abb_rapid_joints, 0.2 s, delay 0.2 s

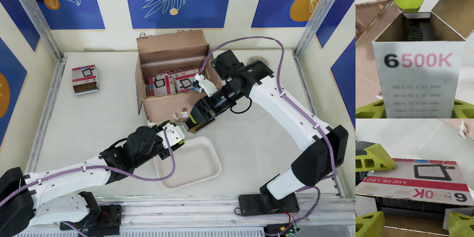R joints 29 87 86 -70 -32 -2, 240 -73 239, -2 61 -79, 60 -63 -50, 50. L joints -59 66 34 10 -9 20, 214 -4 192, 60 -70 -39, -80 -49 -35, 37. Camera -175 18 942, 51 -3 -86, -7 -100 -1
T_ROB_R: MoveAbsJ [28.8,86.8,86.1,-70.2,-32.4,-2.5], vmax, fine, tool0;
T_ROB_R: g_MoveTo 50.4;
T_ROB_L: MoveAbsJ [-59.4,66.0,33.5,9.9,-8.9,19.9], vmax, fine, tool0;
T_ROB_L: g_MoveTo 37.1;

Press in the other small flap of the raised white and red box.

T_ROB_R: MoveAbsJ [27.0,86.0,92.7,-79.4,-33.7,-4.9], vmax, fine, tool0;
T_ROB_R: g_MoveTo 50.0;
T_ROB_L: g_MoveTo 25.7;
